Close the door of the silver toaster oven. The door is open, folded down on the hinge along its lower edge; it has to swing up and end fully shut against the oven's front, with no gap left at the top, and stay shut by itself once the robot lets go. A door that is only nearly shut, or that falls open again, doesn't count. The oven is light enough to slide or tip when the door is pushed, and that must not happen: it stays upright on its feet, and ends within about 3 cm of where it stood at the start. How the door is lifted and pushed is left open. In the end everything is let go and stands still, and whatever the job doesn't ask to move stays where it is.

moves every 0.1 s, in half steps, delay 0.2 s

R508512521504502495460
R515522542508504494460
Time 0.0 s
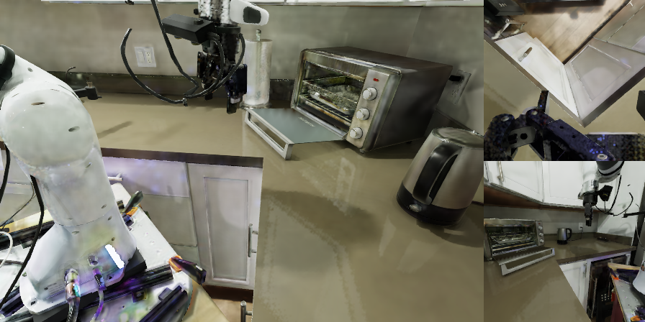C532 R486552386493600502436494577088e392466318

R522536565512506489460
R522544583514508488460
R524548591516510487460
R525548593517512489460
R525548593517512489460
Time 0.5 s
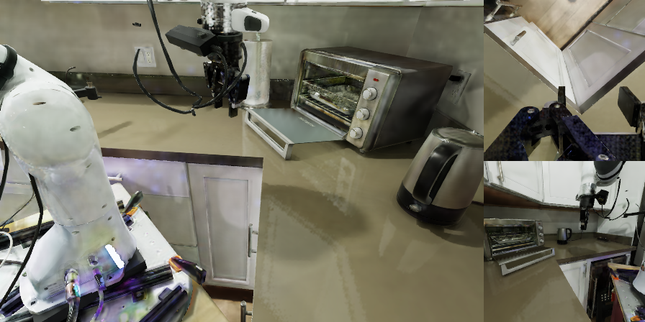C532 R490556394499600508437493578052e395465320

R526548590517512489462
R526548590517510489471
R527548592517510489480
R527548592517510489490
R527548592517512489500
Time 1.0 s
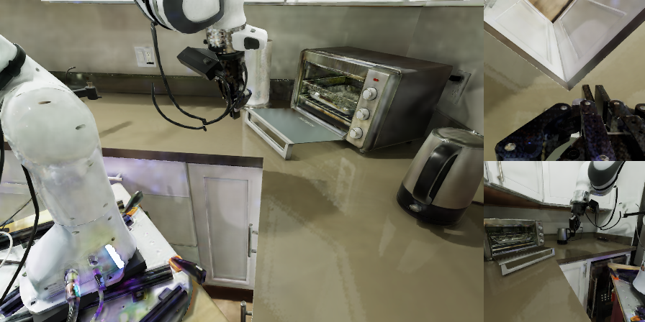C532 R495565410509598519441490580006e403461326

R527548592519512488500
R528548591519512488500
R528550591516510487500
R528550591516510487500
R529550593517512489500
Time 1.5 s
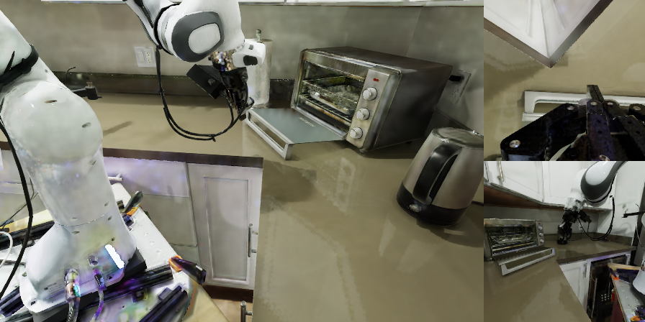C532 R501573425519594529444486582000e414458337

R531546592517510489500
R530542586516510492500
R528536578512508494500
R525526562509506495500
R525520553509506495500
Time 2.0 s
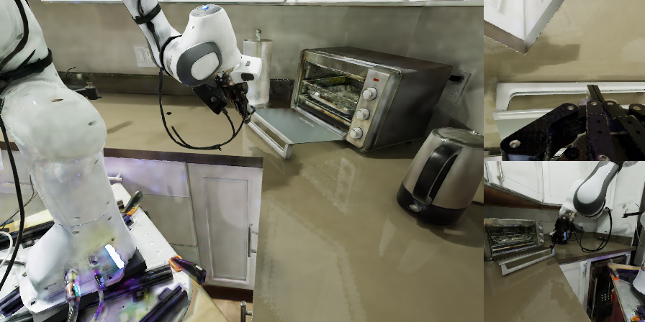C532 R505582439528589537447482583000e426457350

R521514545509506495500
R517510543509504495500
R516508537506502495500
R516508532504502495500
R515504526
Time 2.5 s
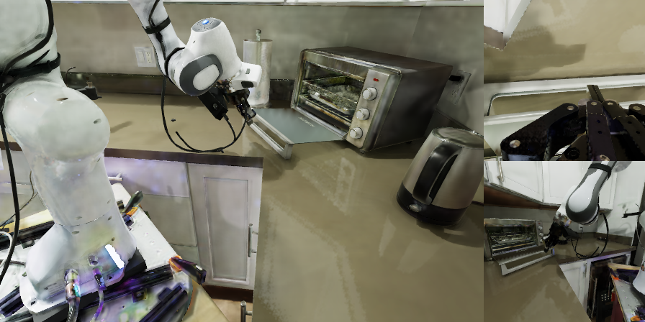C532 R507586446532586539450480584000e432459359

R513504525503500496500
R514504527504500495500
R511504526504500495500
R511504521
R512502514
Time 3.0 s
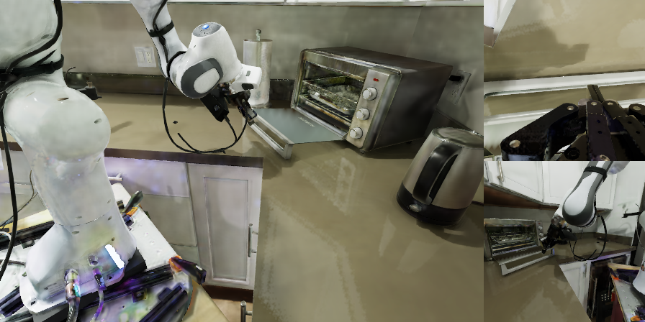C532 R508587449534585541450479584000e434460362

R514498511
R513496509
R512496510
R510496511
R509498509
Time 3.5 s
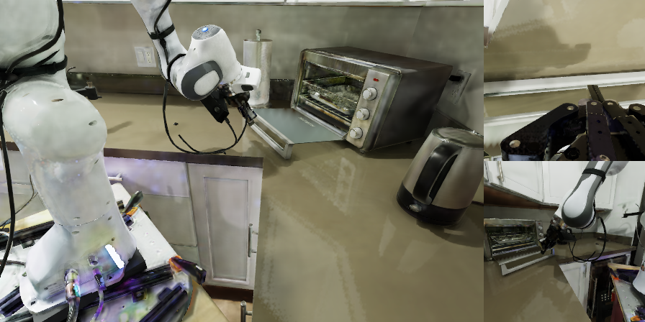C532 R508588450534585541450479584000e435461364

R505498506
R504500503
hold
hold
hold
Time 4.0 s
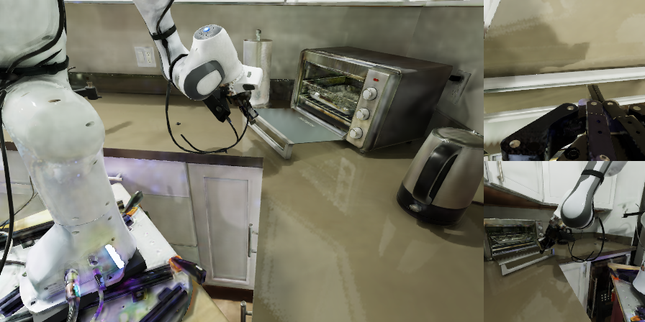C532 R510587452535584542450479584000e436461365

hold
R505526502
R512552505502502499500
R525568510
R535578511498504501500
R543562518
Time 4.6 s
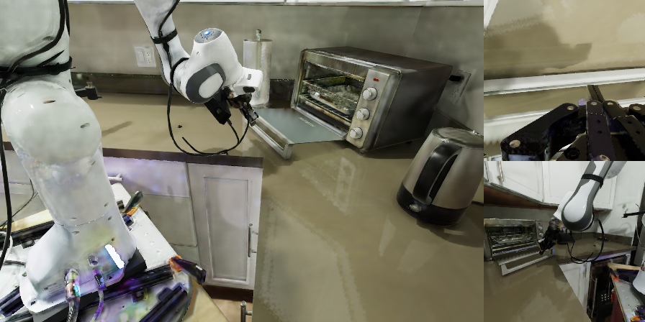C532 R510590452535584542450479584000e439462366

R547542526
R549520525
R548508520
R543500514496498497500
R536498509
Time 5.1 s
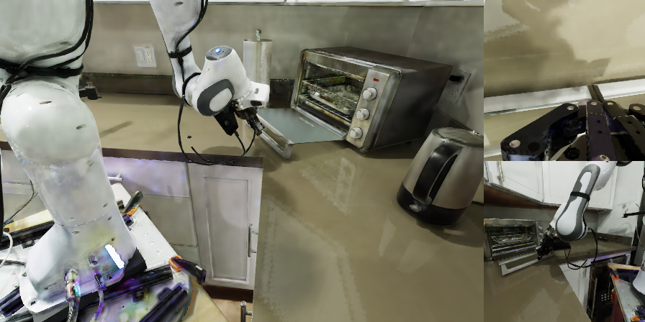C532 R517599455535584541453478585000e448468374

R522496504495498498500
R511492503493496499500
R502486504495496498500
R502476504496496497500
R506456504502494495500
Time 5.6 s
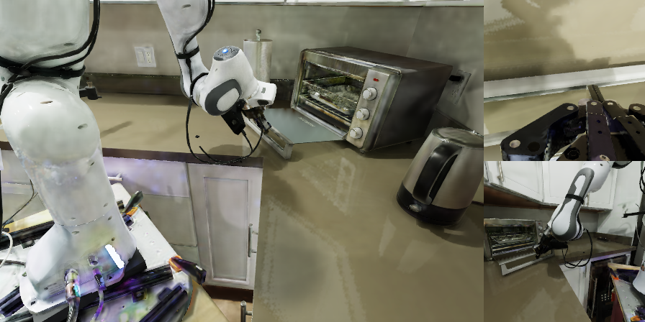C532 R522599456537583541454478586000e450469375

R511438503504494491500
R519418506508494485500
R527404504510494479500
R533396503511494477500
R537394501509494478500
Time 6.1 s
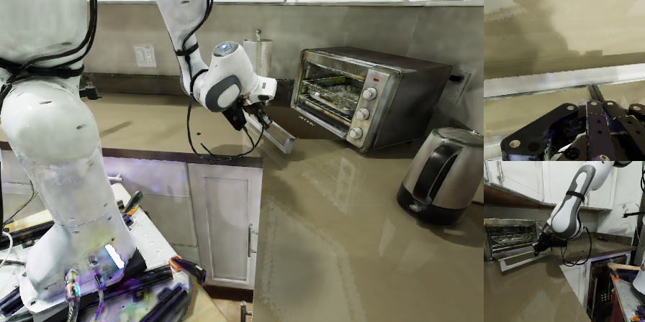C532 R523593459539581544452477585000e449468373

R544396502508494480500
R548396507504494482500
R557396511503496485500
R559398515502498486500
R563406517499498489500
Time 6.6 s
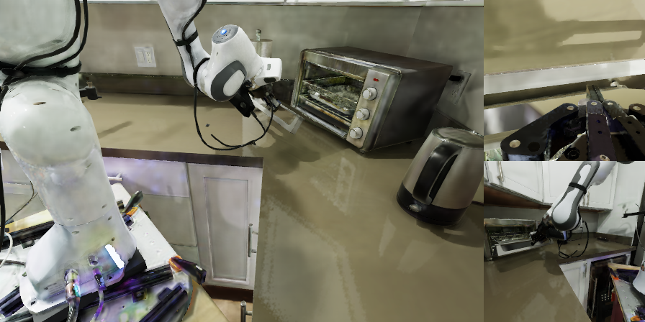C532 R531577462547572551448477582000e446465369

R564414519496498493500
R563422522496498493500
R560426525498498492500
R561430527500498491500
R563434531501496488500
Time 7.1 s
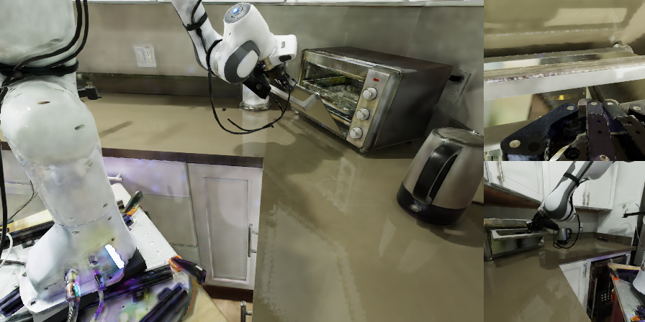C532 R544561465553567552446479582000e445464368

R566440533501496488500
R569444534502496486500
R574450534501496484500
R578454534503496483500
R579460536502496481500
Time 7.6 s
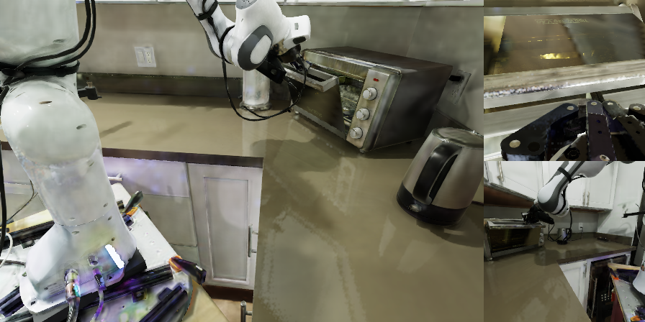C532 R555548470558560555445480581000e447466369

R579464536502496481500
R558478531502496486500
R553484529501496488500
R548486527499498489500
R540490525498498492500
